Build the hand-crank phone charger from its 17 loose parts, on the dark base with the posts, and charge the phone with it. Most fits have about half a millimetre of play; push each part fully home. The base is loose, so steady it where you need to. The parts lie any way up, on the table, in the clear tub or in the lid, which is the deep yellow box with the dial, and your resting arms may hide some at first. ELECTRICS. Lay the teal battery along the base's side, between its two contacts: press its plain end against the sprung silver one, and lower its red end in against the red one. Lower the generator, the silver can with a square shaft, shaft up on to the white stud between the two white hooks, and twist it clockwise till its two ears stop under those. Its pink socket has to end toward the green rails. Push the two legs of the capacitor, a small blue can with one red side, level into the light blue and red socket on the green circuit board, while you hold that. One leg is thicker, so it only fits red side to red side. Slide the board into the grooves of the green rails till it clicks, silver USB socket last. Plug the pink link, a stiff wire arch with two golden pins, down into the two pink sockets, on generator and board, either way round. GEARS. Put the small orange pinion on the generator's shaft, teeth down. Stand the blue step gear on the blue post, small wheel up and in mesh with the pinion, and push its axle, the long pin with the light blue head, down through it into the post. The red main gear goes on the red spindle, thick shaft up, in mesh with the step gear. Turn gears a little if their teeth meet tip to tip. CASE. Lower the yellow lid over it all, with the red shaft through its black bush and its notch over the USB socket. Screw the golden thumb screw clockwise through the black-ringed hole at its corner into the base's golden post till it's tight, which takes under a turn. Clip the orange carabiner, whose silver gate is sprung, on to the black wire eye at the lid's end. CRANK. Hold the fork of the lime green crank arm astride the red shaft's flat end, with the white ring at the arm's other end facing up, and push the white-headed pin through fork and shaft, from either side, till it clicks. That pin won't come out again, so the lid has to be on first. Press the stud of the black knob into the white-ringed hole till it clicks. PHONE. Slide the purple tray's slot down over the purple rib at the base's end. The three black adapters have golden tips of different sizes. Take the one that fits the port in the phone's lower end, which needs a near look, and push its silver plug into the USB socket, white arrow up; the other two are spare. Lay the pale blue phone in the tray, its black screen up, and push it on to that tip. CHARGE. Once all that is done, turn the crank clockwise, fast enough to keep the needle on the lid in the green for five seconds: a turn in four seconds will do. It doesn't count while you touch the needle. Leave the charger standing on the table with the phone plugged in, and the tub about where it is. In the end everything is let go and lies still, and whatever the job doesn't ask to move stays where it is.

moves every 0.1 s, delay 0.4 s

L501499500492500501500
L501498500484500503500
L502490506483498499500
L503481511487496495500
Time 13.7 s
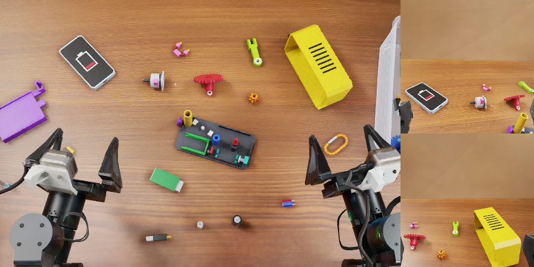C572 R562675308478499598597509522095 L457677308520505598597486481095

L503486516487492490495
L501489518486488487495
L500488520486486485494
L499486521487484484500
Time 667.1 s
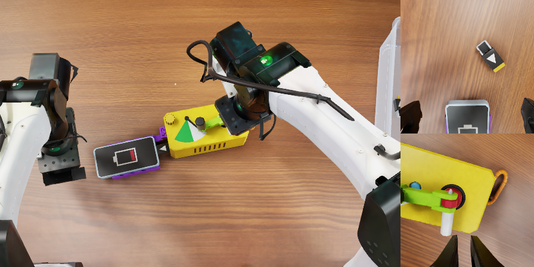C572 R522694322493599512588501547012 L441704303490599496477501597080

R483513501497510493500
R485511502498508494500
R488512502498506495500
R492515503498505496500
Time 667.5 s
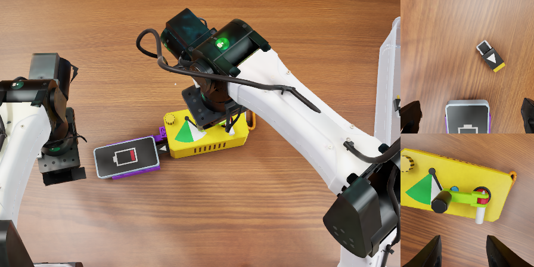C572 R511686320501600509591495542036 L441704303490599496477501597080

R495518503498504496500
R496520502498503496500
R495521502498503496500
R496520501498502496500
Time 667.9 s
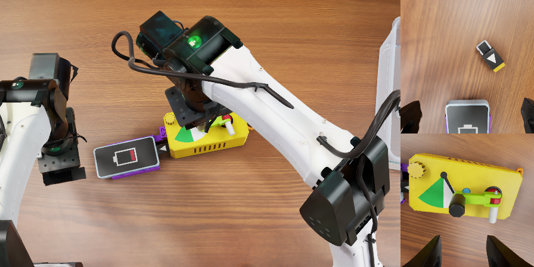C572 R506686320505600507593493536036 L441704303490599496477501597080

R498518502498502497500
R499516502498502497500
R499515502498501497500
R499515503498501497500
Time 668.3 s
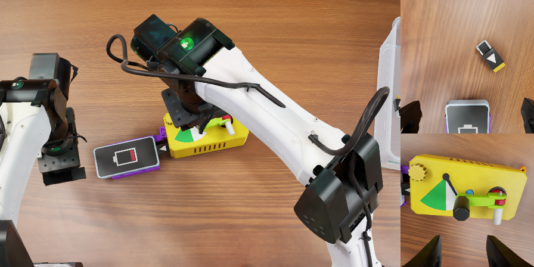C572 R505688319507600507594491534036 L441704303490599496477501597080

R499515503498501497500
R499515503498501497500
R499512502
R499505502
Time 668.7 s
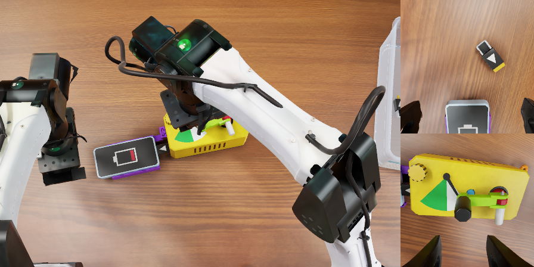C572 R504688319507600506594491534036 L441704303490599496477501597080

R500501502
hold
hold
hold
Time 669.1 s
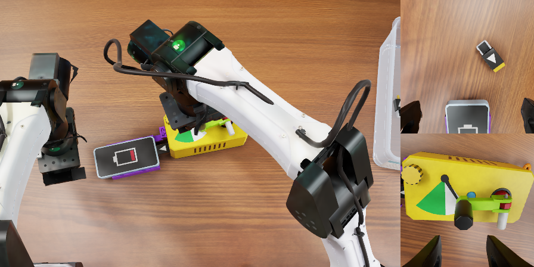C572 R504692319510599504594489533036 L441704303490599496477501597080

hold
R501506502501500501500
R501510504
R505512500500500499500
R508512496
R509512495498499497500
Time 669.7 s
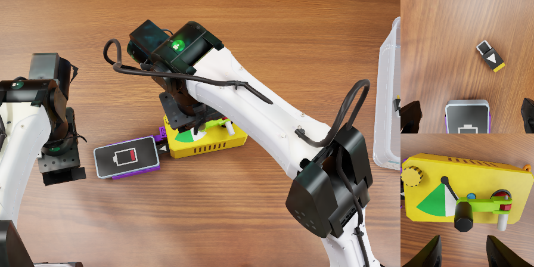C572 R504692320509599505594490533036 L441704303490599496477501597080

R509511495498499498500
R508511495498499498500
R508510495498499498500
R508508495
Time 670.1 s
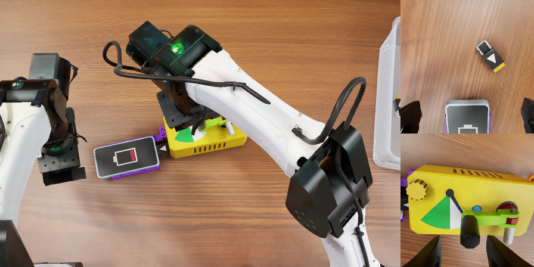C572 R502695322508599507594490533036 L441704303490599496477501597080

R508506495498499498500
R508504495498499498500
R507503496
R507502496
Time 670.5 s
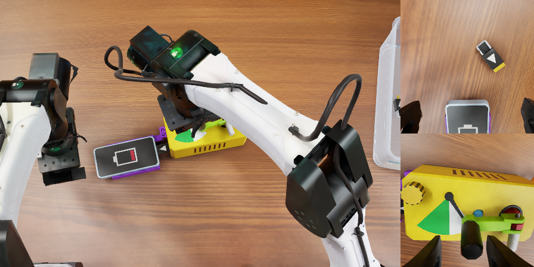C572 R503698322508599507594490533036 L441704303490599496477501597080

R507502496
R506501497
R505500498
R503498499
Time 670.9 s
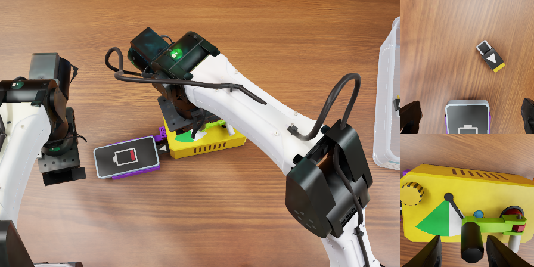C572 R503699321508599507594490533036 L441704303490599496477501597080

R502496500
R501495500
R501496500
R500496500
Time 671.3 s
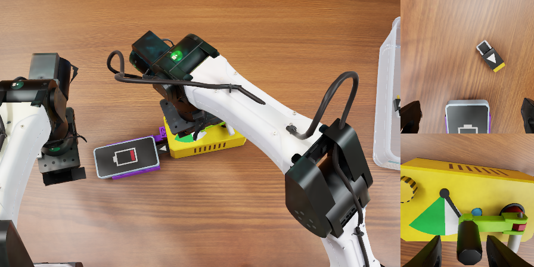C572 R504700320510599505593489534036 L441704303490599496477501597080

R500496500
R500497500
R500498500
hold
hold
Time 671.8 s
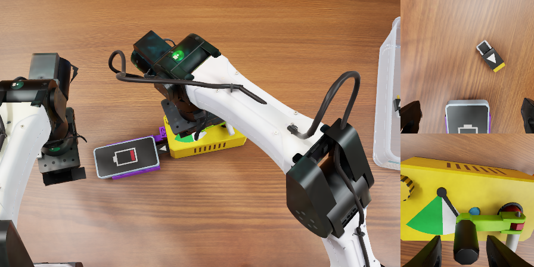C572 R505700320510599505593489534036 L441704303490599496477501597080

hold
R500501500500500500465
R500501500500500500465
R500500500500500500484
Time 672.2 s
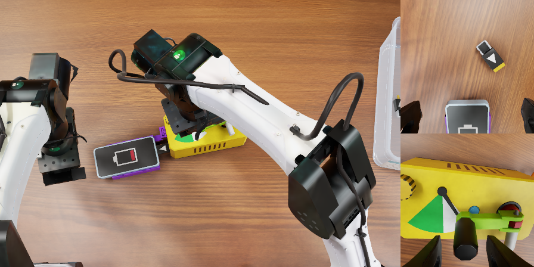C572 R504699320510599506593489534036 L441704303490599496477501597080

R500500500500500500484
R499500500500500500484
hold
hold
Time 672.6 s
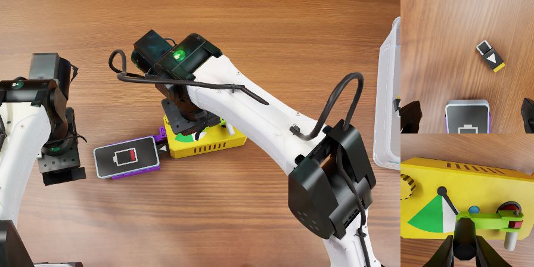C572 R505699320510599506593489534017 L441704303490599496477501597080

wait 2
R502498501497500506490
R504495502493500512490
R500494508494500511490
R494495512496499508490
R494497522499498504490
R495500530
R504503536
R513503540
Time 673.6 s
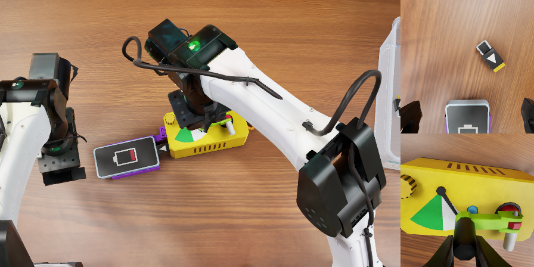C572 R505698322501600501594499533017 L441704303490599496477501597080

R512503530
R520504521
R527504515
R525504510
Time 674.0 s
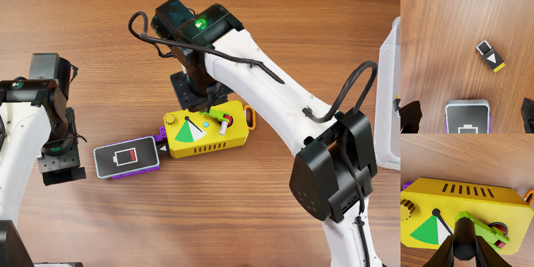C572 R506697330498600501594501533017 L441704303490599496477501597080

R531502501499498499490
R534499492
R527497491
R525498482
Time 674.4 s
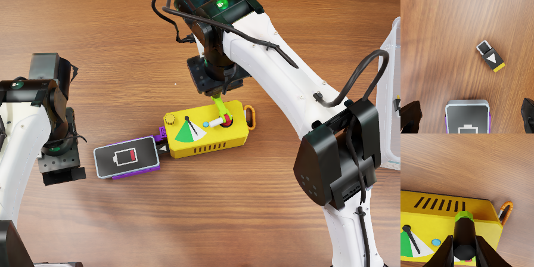C572 R514698337498600500594501533017 L441704303490599496477501597080

R522500474
R517500477
R507499470
R498501466
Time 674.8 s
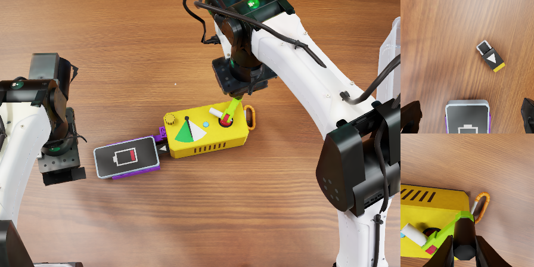C572 R524698335499600500595501533017 L441704303490599496477501597080

R497501469
R487501468
R479502467
R480502473
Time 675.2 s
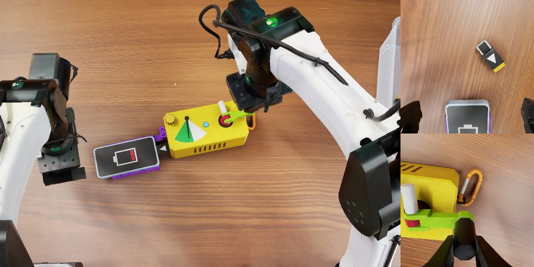C572 R530698327499600501594501534017 L441704303490599496477501597080

R471501480
R463500486499502502490
R465500489499501503490
R462500499499501503490
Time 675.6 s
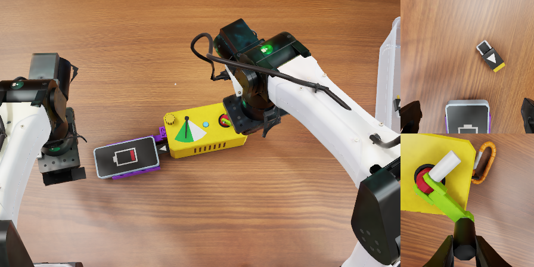C572 R527697318501600501593499536017 L441704303490599496477501597080

R463501506498502503490
R462502509498502503490
R468502509499502503490
R476502511
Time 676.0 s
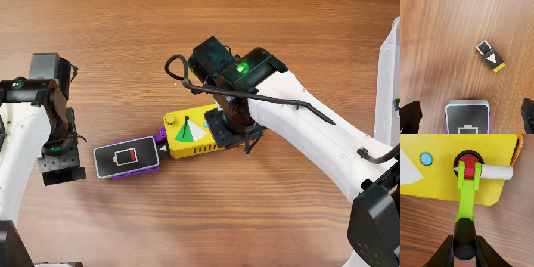C572 R520697313501600502593498536017 L441704303490599496477501597080

R482503513
R484503514
R486504514
R489504513
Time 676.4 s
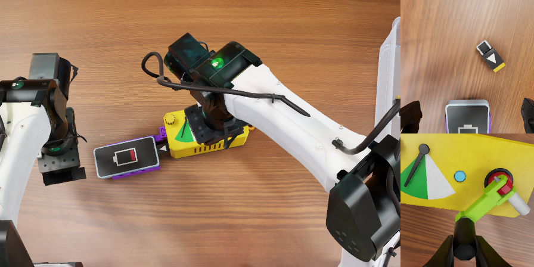C572 R512697314500600500593500536017 L441704303490599496477501597080

R490504512500501499490
R490505512
R490505512
R492505509
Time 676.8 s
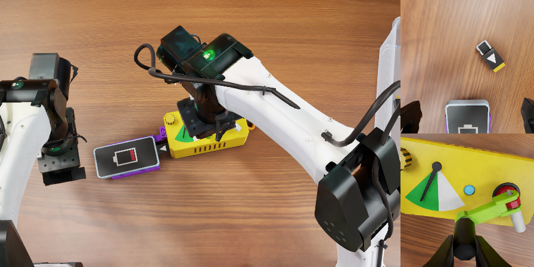C572 R508697317498600500594502535017 L441704303490599496477501597080

R494505507
R495505505
R495505505
R495505505
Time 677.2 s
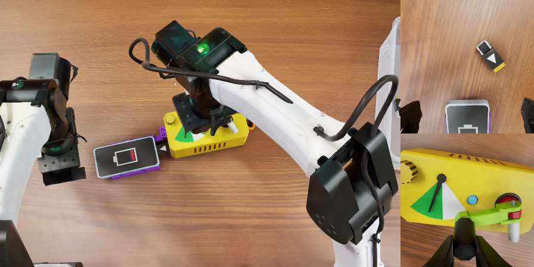C572 R507697319499600500594501535017 L441704303490599496477501597080

R496504504
R498504502
R499503500
hold
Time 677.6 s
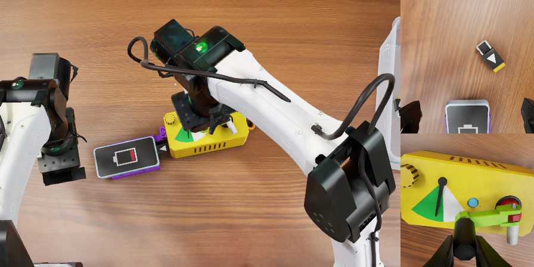C572 R506697320499600500594501535017 L441704303490599496477501597080

hold
hold
hold
hold
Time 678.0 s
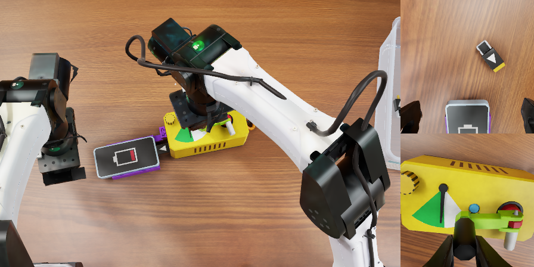C572 R506698321499600500594501535017 L441704303490599496477501597080

hold
hold
hold
hold
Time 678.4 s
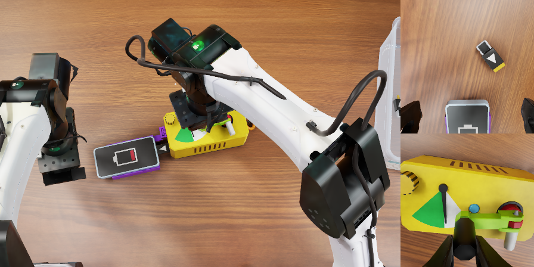C572 R506698321499600500594501534017 L441704303490599496477501597080

hold
hold
hold
hold
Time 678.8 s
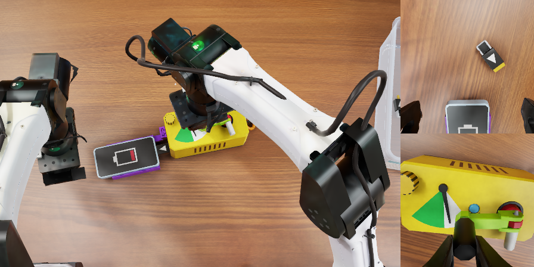C572 R506698321499600500594501534017 L441704303490599496477501597080

hold
hold
hold
hold
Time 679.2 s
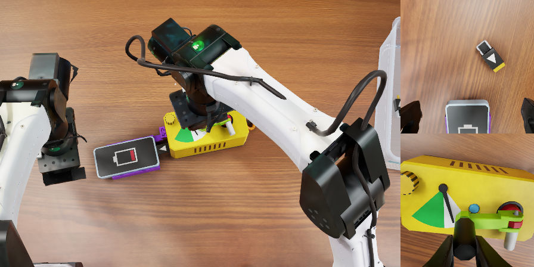C572 R506698321499600500594501534017 L441704303490599496477501597080

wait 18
R499497513
R498495526
R505494538
R514494544
R516494535
R526495526
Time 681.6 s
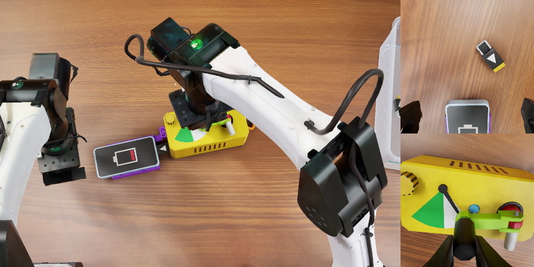C572 R505698322500600498594500534017 L441704303490599496477501597080

R534495518501498499490
R532495513
R539496503501498498490
R542495492501497498490
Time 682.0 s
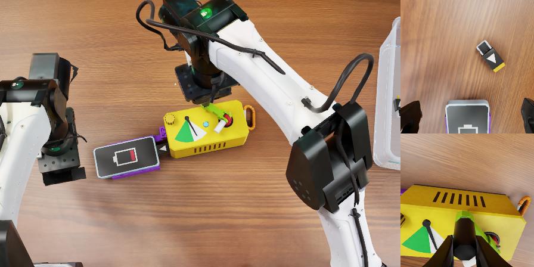C572 R508698333498600499595502532017 L441704303490599496477501597080

R536494487501497498490
R533494478500497498490
R528493469501497499490
R519494460501497499490
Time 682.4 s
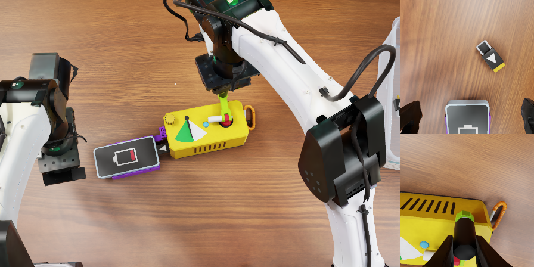C572 R518699337497600499595503532017 L441704303490599496477501597080

R510495455500497499490
R502496458500497499490
R490496460
R481496462
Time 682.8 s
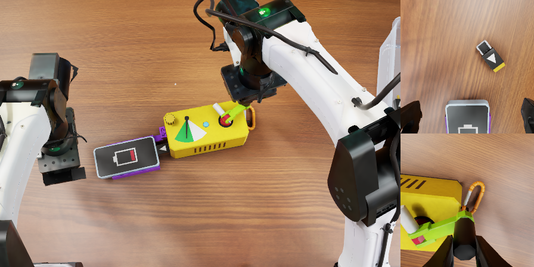C572 R528699331499600499595501532017 L441704303490599496477501597080

R483496471
R476495481
R469495488
R469494492
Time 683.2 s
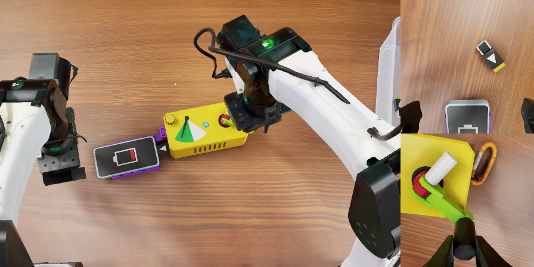C572 R528698318500600499593501536017 L441704303490599496477501597080

R464495503
R463494512501503502490
R469495513501502502490
R474494523502502503490
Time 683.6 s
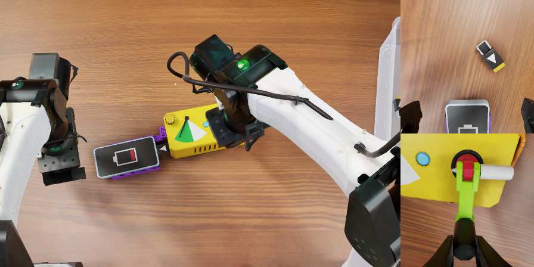C572 R520698313501600500593499537017 L441704303490599496477501597080

R480493533502502502490
R484494531502502502490
R494494536502501503490
R503492541502501502490
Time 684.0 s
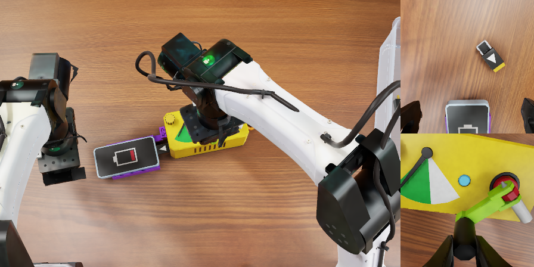C572 R510698315501600498593499536017 L441704303490599496477501597080

R505494535
R516495533503499501490
R526494530503498500490
R525494525502498500490
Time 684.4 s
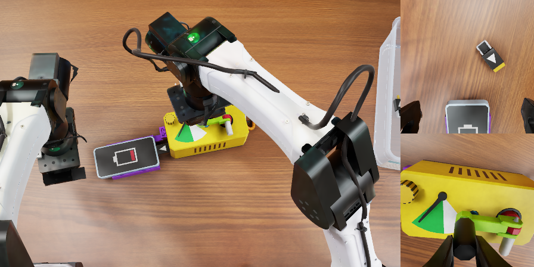C572 R505698324500600498594500534017 L441704303490599496477501597080

R534496516
R540497507
R538497499501498498490
R538494487501498498490
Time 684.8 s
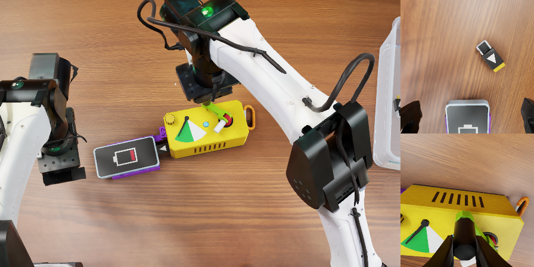C572 R509698334498600498594502533017 L441704303490599496477501597080

R538494477500497498490
R530494477500497498490
R520495469499497499490
R513495461500496499490
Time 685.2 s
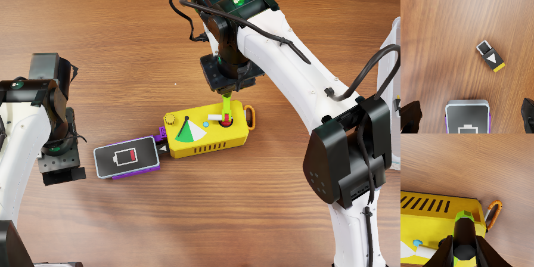C572 R520699337498600499595502532017 L441704303490599496477501597080

R509495465
R499495462
R491496461
R491496467
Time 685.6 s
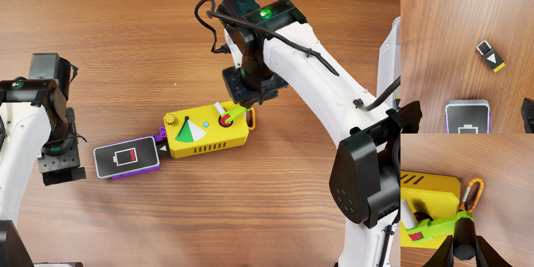C572 R529699330499600499595501532017 L441704303490599496477501597080

R480495473
R472495479501502501490
R473494483
R467494491501502502490
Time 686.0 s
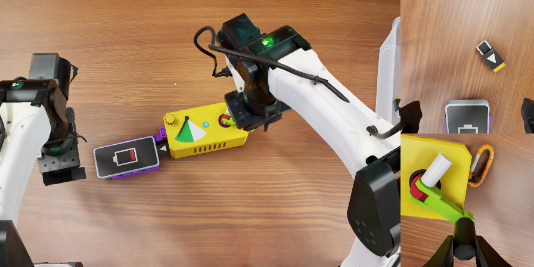C572 R528698319500600499593500536017 L441704303490599496477501597080

R462494499501503502490
R466495503
R468495513501502502490
R469493523
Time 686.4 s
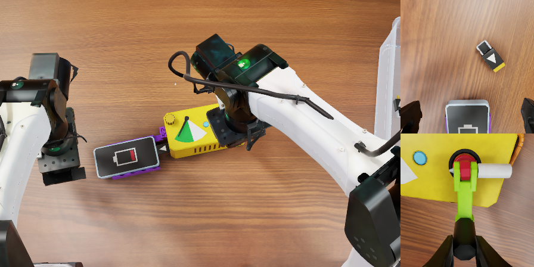C572 R521698313501600499593499537017 L441704303490599496477501597080

R473494523
R482494531503501503490
R492493537503501502490
R495494535
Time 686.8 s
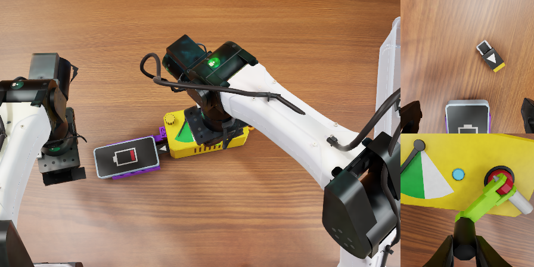C572 R511698314502600498593499536017 L441704303490599496477501597080

R507494537
R516494538
R516494531
R527495525
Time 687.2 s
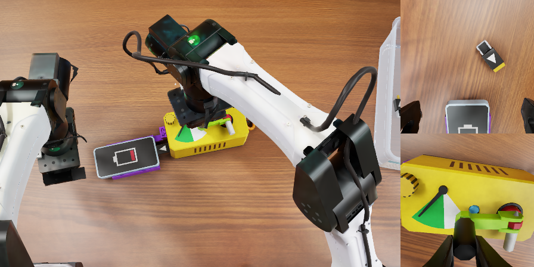C572 R505698323501600498594500534017 L441704303490599496477501597080

R535496517501498499490
R533496512
R537496501
R535493492
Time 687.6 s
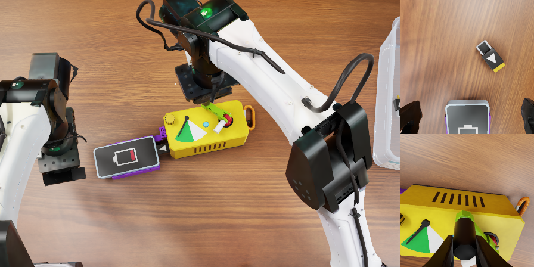C572 R508698333498600499594502533017 L441704303490599496477501597080

R533494487501498498490
R526494488
R519494486
R514493485
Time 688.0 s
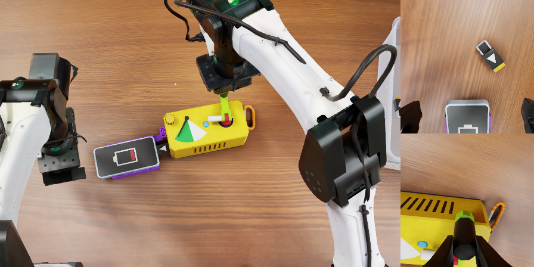C572 R518699337498600499595502532017 L441704303490599496477501597080

R511493486
R509493486
R508493488
R507493488
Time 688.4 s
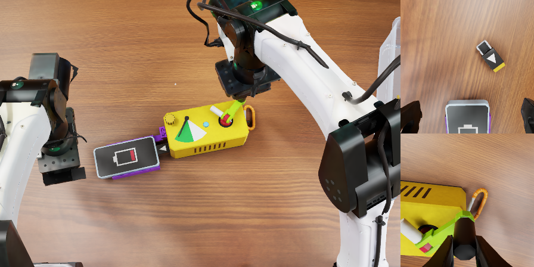C572 R526699334499600499595501532017 L441704303490599496477501597080

R507494489
R507493489
R505493492
R504493494
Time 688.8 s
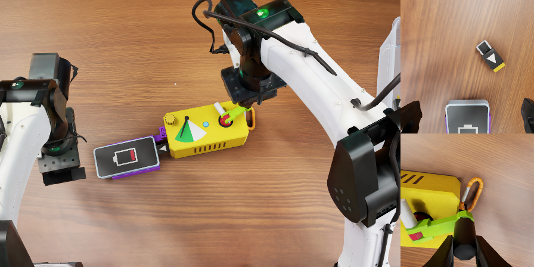C572 R528698331501600498594500533017 L441704303490599496477501597080

R503493496
R503493496
R503493497
R503493497
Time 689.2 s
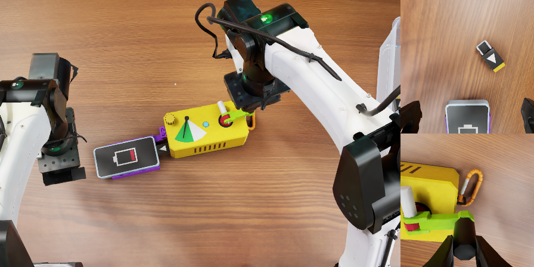C572 R529698329501600498594500533017 L441704303490599496477501597080

R502493498
R502494500
R501495501
R501497501
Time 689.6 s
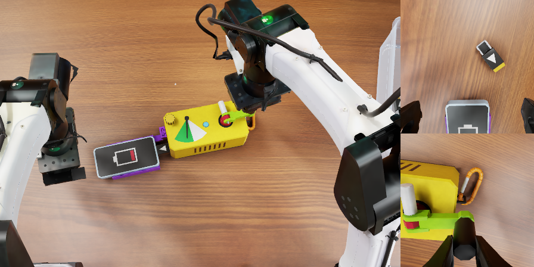C572 R529698328501600498594500534017 L441704303490599496477501597080

hold
hold
hold
hold
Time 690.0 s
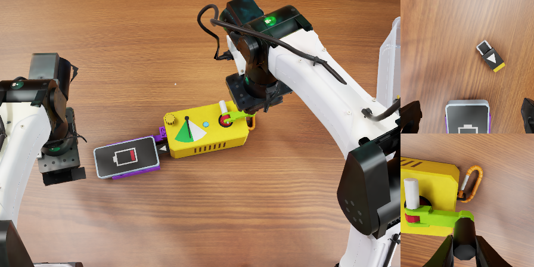C572 R530697328500600499594500534017 L441704303490599496477501597080

hold
hold
hold
hold
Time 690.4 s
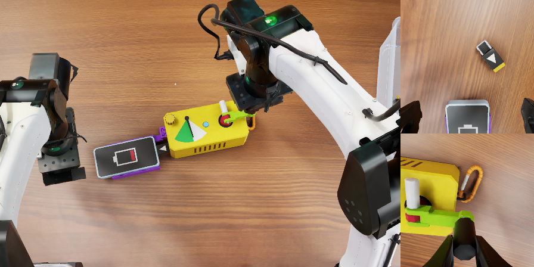C572 R530697328500600499594501534017 L441704303490599496477501597080

hold
hold
hold
hold
